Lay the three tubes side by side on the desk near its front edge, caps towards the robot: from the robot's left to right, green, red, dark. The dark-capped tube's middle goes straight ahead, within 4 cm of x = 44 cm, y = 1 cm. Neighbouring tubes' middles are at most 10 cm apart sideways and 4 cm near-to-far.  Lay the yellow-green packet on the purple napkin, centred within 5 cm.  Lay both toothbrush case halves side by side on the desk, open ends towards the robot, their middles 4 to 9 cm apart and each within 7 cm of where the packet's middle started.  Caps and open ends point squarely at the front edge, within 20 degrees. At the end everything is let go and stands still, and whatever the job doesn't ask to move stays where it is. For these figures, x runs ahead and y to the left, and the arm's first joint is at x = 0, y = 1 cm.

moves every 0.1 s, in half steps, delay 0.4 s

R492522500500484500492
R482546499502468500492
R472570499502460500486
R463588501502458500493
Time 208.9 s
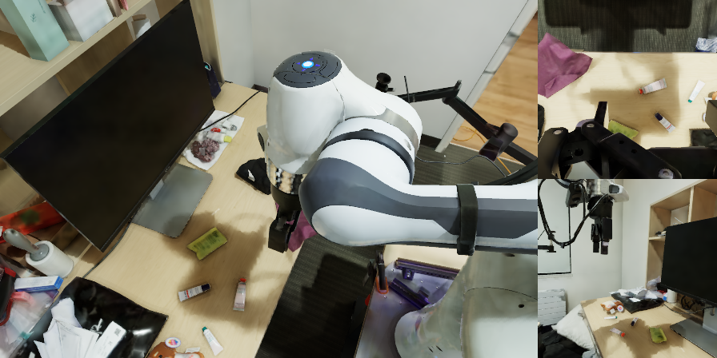C555 R513642320501600497461497408088e621558274

R464588505502462500494
R464590507502464500492
R462590509502464500492
R460590506504464503494
R468568508504472503500
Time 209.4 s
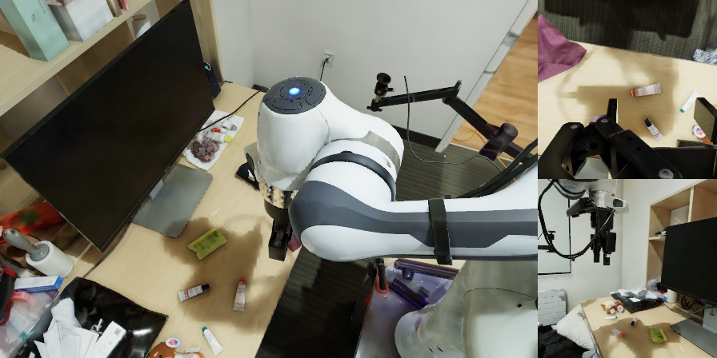C555 R510652319502600497478497402072e617557276

R470570506502472502492
R468572508502470502492
R464582507502466502494
R470568506502472500500
R468572506504472501500
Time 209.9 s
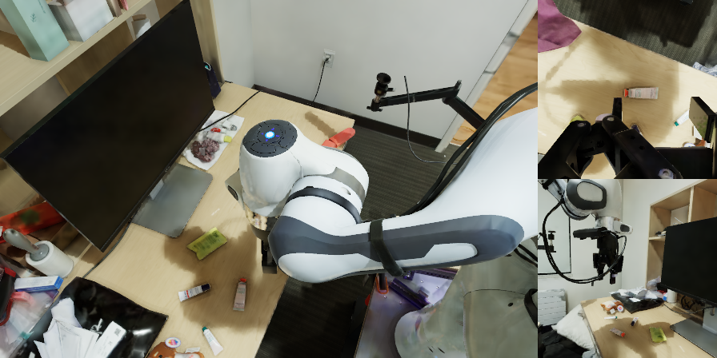C555 R503669319502600497499498400063e604554282

R464576507504470503500
R460584508504466503500
R468568508502474502500
R466572510502472500500
R460574508502470502500
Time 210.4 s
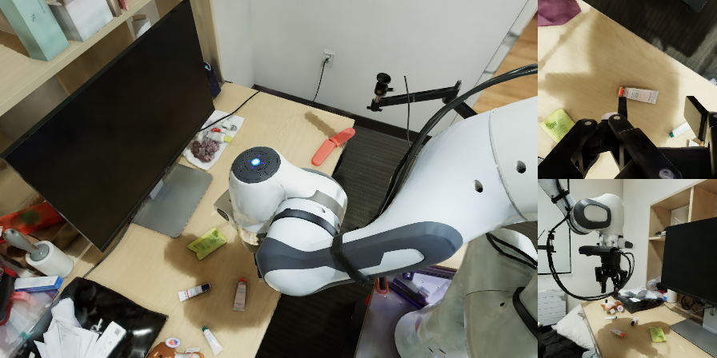C555 R498682318502600498517498401056e592553286

R453582509502468502500
R458568508502474502500
R458566508500474502500
R458560506500474502500
R460554506499476504500
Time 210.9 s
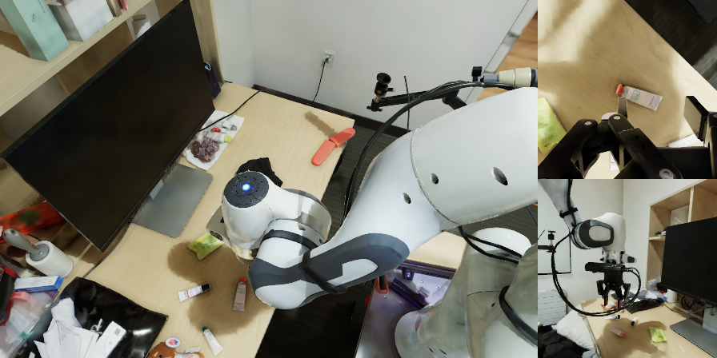C555 R494697318502600500534499406056e578555290

R462548505499478504500
R467538502499482504500
R469530500499482504500
R471524501499482504500
R473520501499482504500
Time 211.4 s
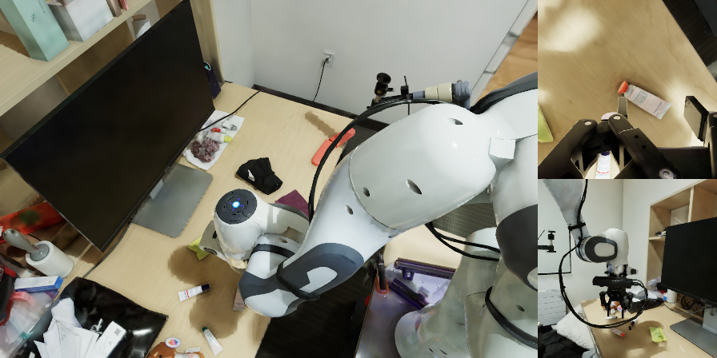C555 R490708319502600500548499413056e566559293

R475518503499484504500
R475518503499484504500
R477518504499484504500
R479516504499486504500
R480510506499460504500
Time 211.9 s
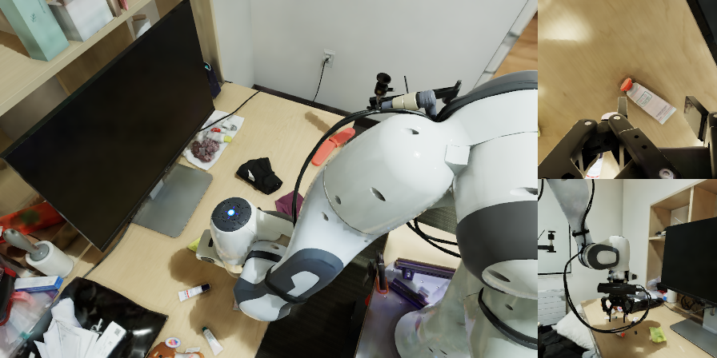C555 R488713318502600500558499418056e560562294

R482504507499432504500
R484500509499412504500
R486498511499402504500
R488498512501398504500
R489498512501396504500
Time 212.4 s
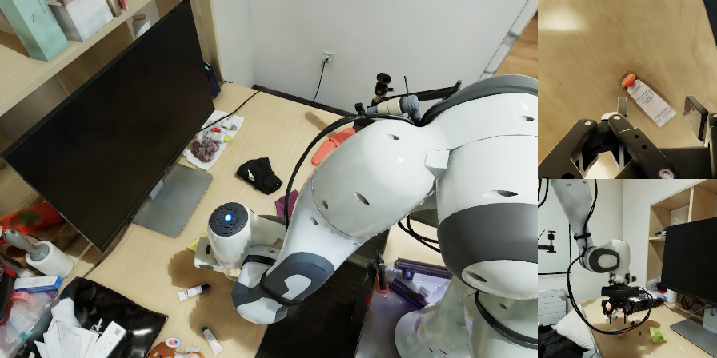C555 R486716318502600500569499428056e557563295

R489498512501426504500
R488498510501456504500
R488500510502478502500
R488500510502488502500
R488500510502492502500
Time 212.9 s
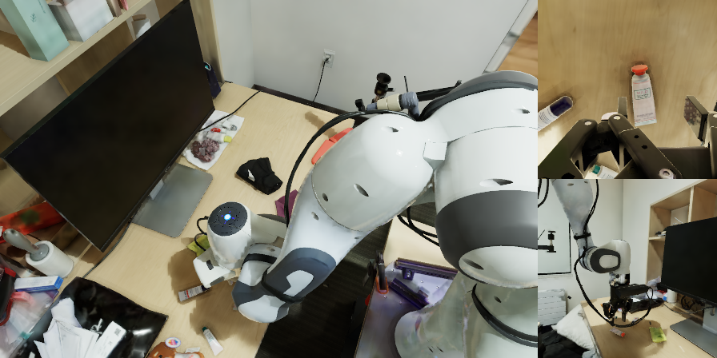C555 R486716317501600500599499485056e557563297

R488498510502494502500
R490498510
R493500507
R497500504
hold
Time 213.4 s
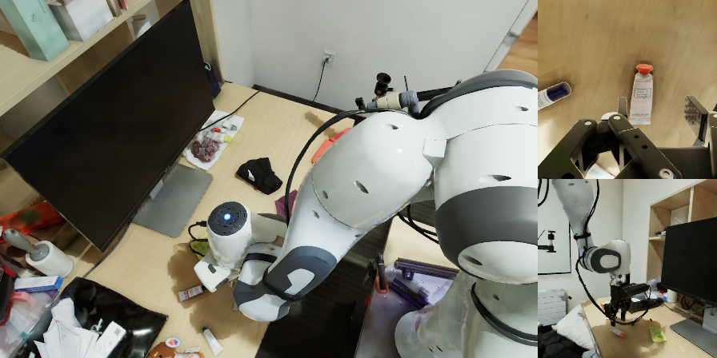C555 R485716318501600500600499494056e557563298

hold
hold
hold
R500506498500504502500
R498512498
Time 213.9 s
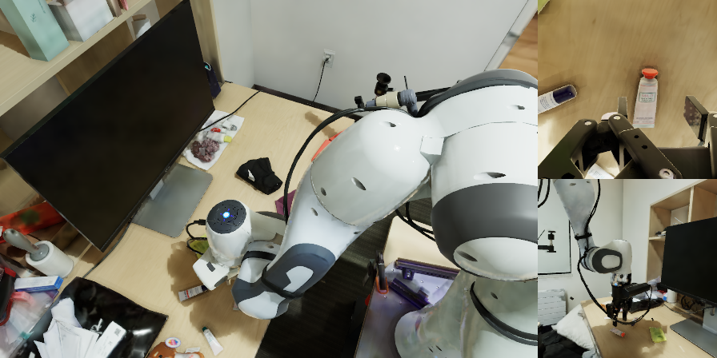C555 R484716319500600500600500495056e557564299

R499516496500508500500
R501518496500508500500
R501520496500510500500
R499518496500510500500
R498518498500510500500
R498520498500510500500
R496518497500510500500
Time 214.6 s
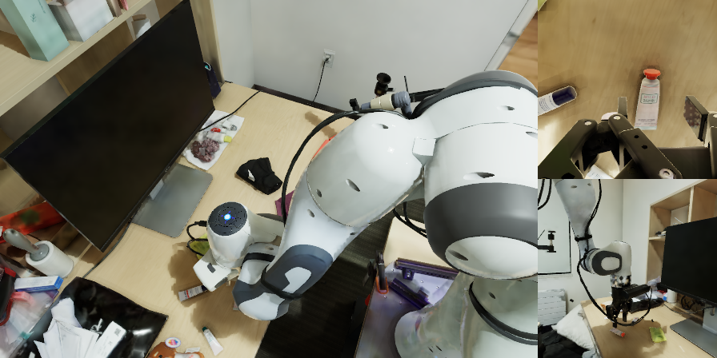C555 R484718319499600500600501494056e555565299

R496518497500510498500
R496520499500508498500
R496518499502506500500
R496520499
R498520500
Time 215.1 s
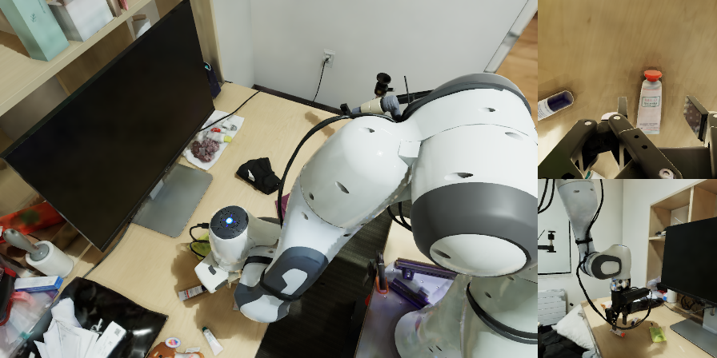C555 R484721318499600499600501490056e553566300

R498518500
R498518500
R498520502
R498518502
R498518502
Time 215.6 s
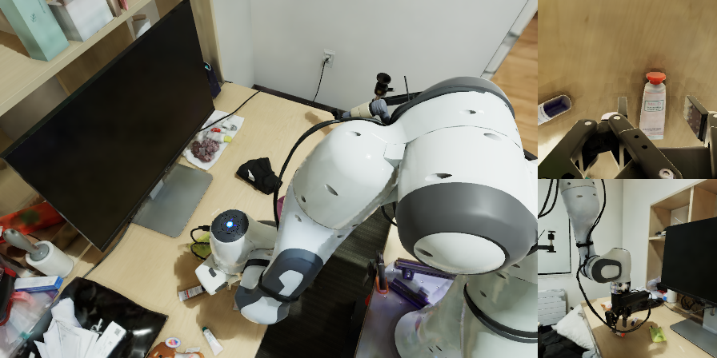C555 R484725318499600499599501490056e550568302

R498516502
R498516502
R498516502
R498516500
R498516500
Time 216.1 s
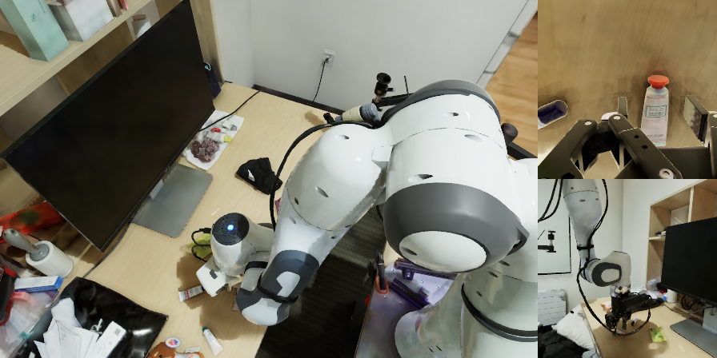C555 R484728318499600499599501490056e548570303

R498516500
R500518502
R500500500500500500500
hold
hold
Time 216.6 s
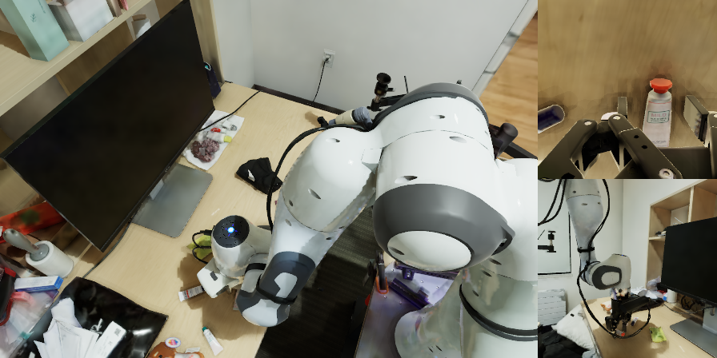C555 R484730318499600499599501490056e547571303

hold
R502492500502502498500
R504482503503504496500
R504484503
R506486501
R508486500503504496460
R508486500503504496460
R508486500503504496460
R510490500503504496460
R513486498501504496468
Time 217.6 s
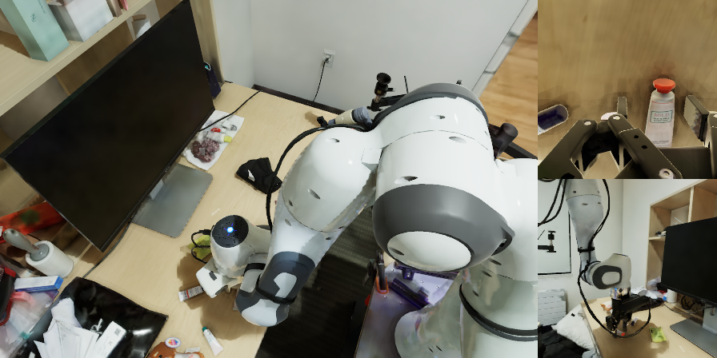C555 R483730318498600499599502490053e547571303

R515486499501504496478
R515486499501504496479
R515486499501504496479
R515486499501504496479
R515486499
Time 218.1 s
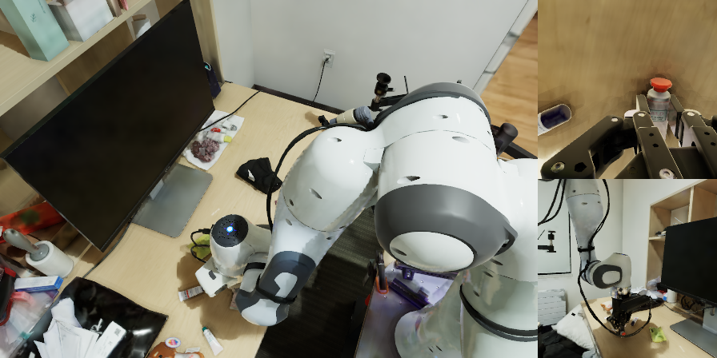C555 R483729318498600500599502489022e547571303

R515486499
R513488498
R511490498
R507480495
R505472497
R501442496
R500418498
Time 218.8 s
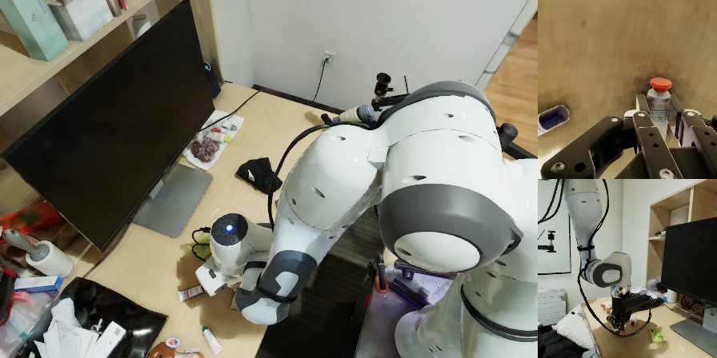C555 R484728318499600500599501488022e548570302

R499432496
R499454494
R502480492
R502500492
R500508492
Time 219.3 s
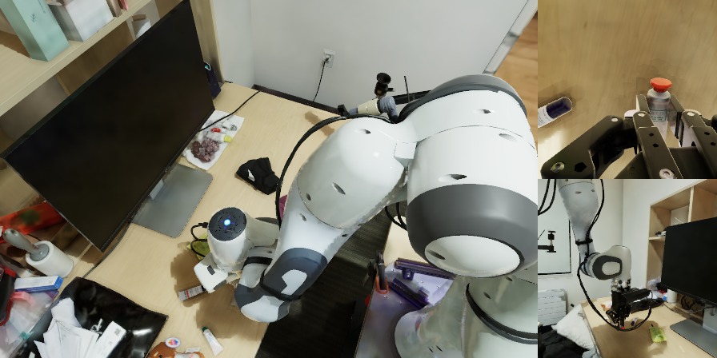C555 R484720319500600501599500488022e553566300

R497508495
R494506501
R493506503
R493506505
R493506503
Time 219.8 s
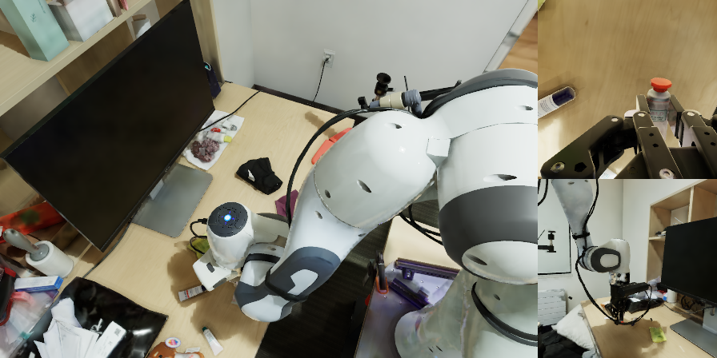C555 R485715317500600501599500487022e558563298

R491504502
R491504502
R491502502
R492502500
R494500501
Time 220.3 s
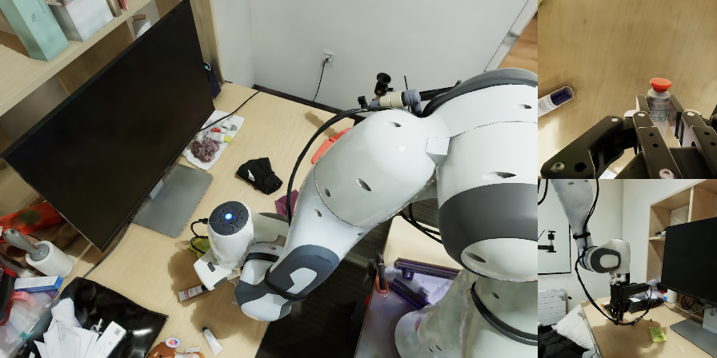C555 R486715318500600500599500487022e558563298

hold
hold
hold
hold
hold
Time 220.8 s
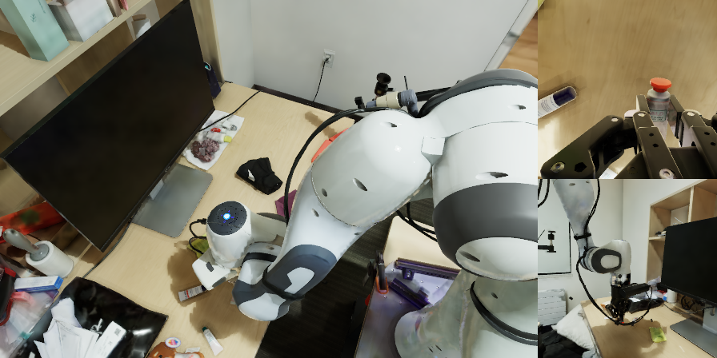C555 R484716318500600500599500488022e557563299

R502500500500544500490
R502500500500588500490
R502500500502624498490
R502500498502640498490
R501500494502646498490
R501500494502650498490
R503500496502650498490
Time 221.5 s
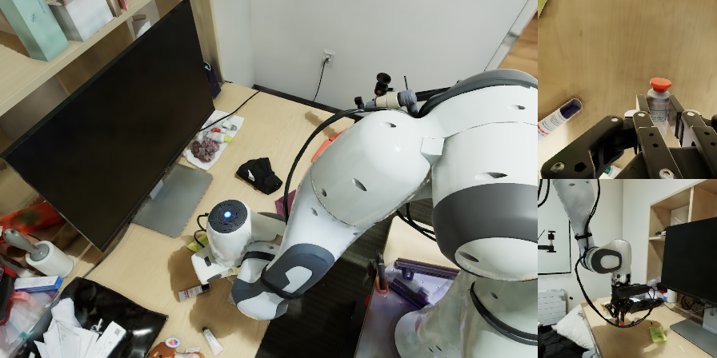C555 R484716319499600499590500456022e557564298

R503500496502650498490
R516500483502620500490
R529500467500590500490
R541518457500568500490
R547528456500556498490
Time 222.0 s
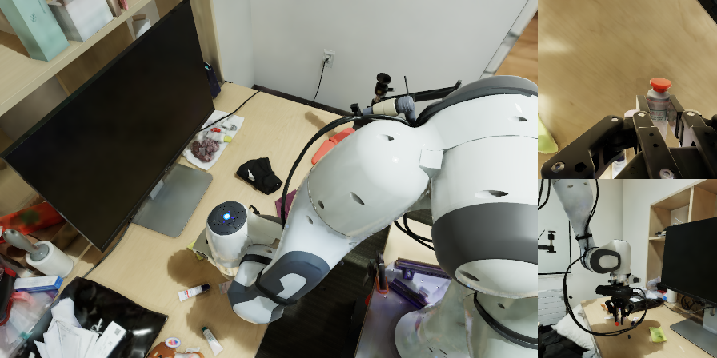C555 R484716318500600500526500403022e556564295

R541528465502542498490
R531532479502530498490
R518534489502522498490
R513534496502518498490
R509532498502516498490
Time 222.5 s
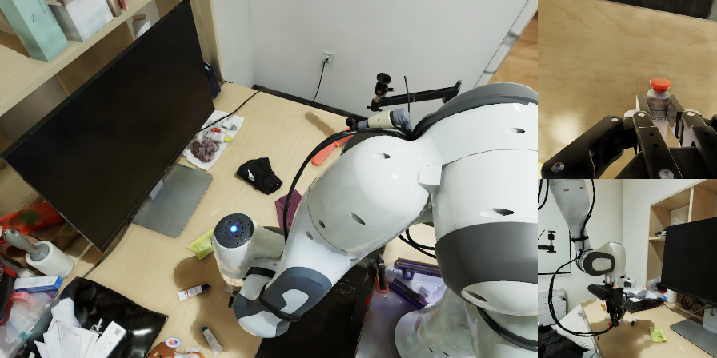C555 R488719313500600499473499404022e555564292

R507524495502512500490
R503520494500508500490
R502518492
R502518492
R501516494
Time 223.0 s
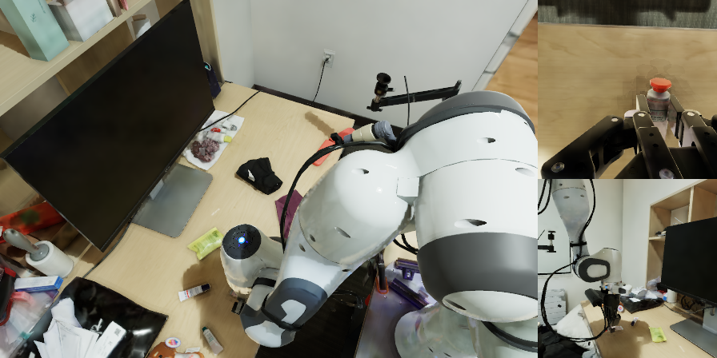C555 R490725312500600500462500407022e551566291

R505510497
R507506497
R506502499500502498520
R504500499500502500520
R504500499500502500520
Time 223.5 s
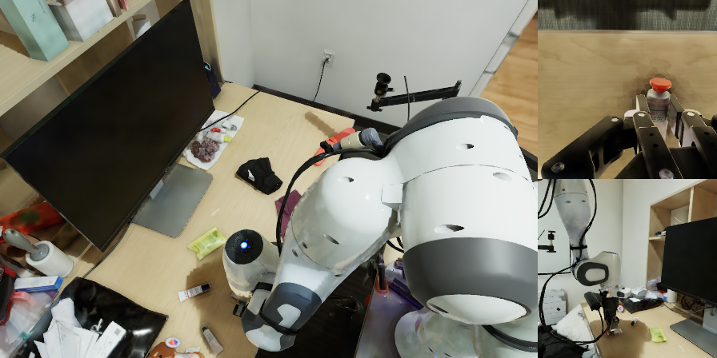C555 R491728311500600500461500408022e548568291

R504500499500502500511
R507500497
R507500497
R507500497
R505500497
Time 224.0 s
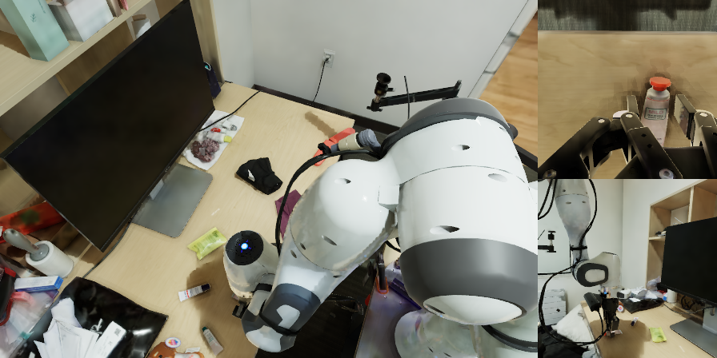C555 R491728311500600500460500408041e548568291

R504500499
hold
hold
hold
hold
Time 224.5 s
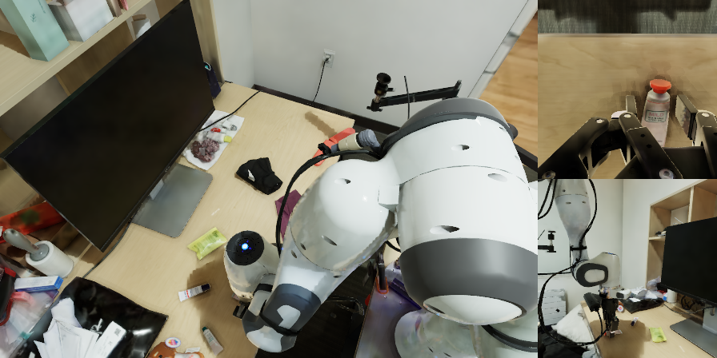C555 R492729311500600500460500408041e548568291

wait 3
R498474500
R498452500
R489426502500488498500
R483408503501474496500
R464412505501462496509
R445424510501454496509
R428452516501448494513
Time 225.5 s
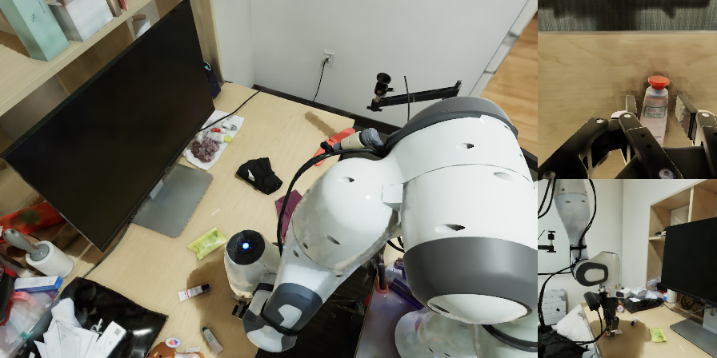C555 R491727311499600500460500408041e550567291

R418476523501444494505
R411496525502442492505
R411510527500444492500
R432518523500458492500
R439522523500462492500
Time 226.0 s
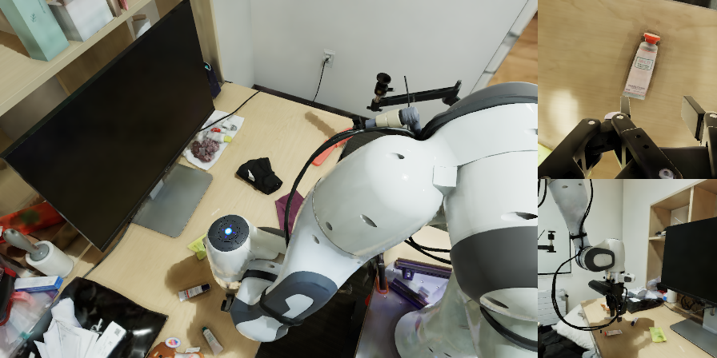C555 R481713312497600501481500402054e557563291

R445520520502466492500
R448516516502468492500
R452512515502470492500
R467510512500478492500
R471510511500478492500
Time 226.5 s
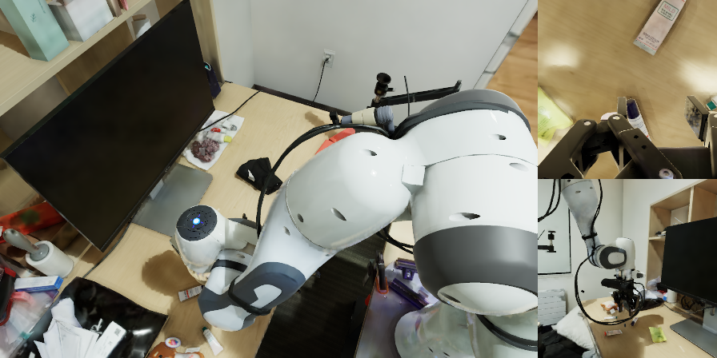C555 R467713315497600500509501400056e550567293

R475510511502478492500
R475508511502476492500
R478508510502476492500
R478508510500476492500
R477508512499476494500
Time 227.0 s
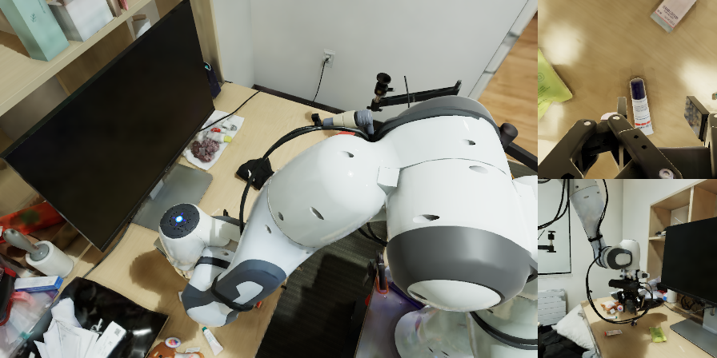C555 R461714316497600500521501402056e546570294

R482508511501482494500
R488508510501486494500
R493508507502490492500
R495506505502492492500
R497504506502492492500
